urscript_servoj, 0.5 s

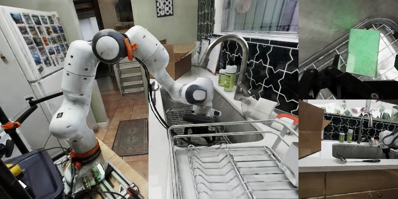R joints -35 26 0 -115 -23 125 -31, 392 -366 142, -40 -13 -91, -20 98 -5, 88. Camera -119 -630 707, 60 67 -44, 70 -70 -12
servoj([-0.6172, 0.4537, -0.0047, -2.0128, -0.4020, 2.1859, -0.5372])
rq_move(0)

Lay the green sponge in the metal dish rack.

servoj([-0.6179, 0.5749, -0.0088, -1.9288, -0.3592, 2.1769, -0.5130])
rq_move(1)
